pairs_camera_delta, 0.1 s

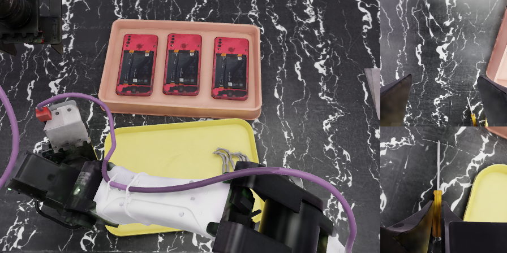R -208 68 717, -27 -38 88, 94 -31 15, 10. L -301 -156 723, -3 4 100, 100 -4 3, 90. Camera 710, 0 -44 -90

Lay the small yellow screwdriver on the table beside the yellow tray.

R: position x=+3 y=+6 z=+15 rotation rx=+0.2 ry=+0.7 rz=+0.1 grip=-10 | L: position x=+0 y=-1 z=-1 rotation rx=+0.0 ry=-0.1 rz=-0.2 grip=+1
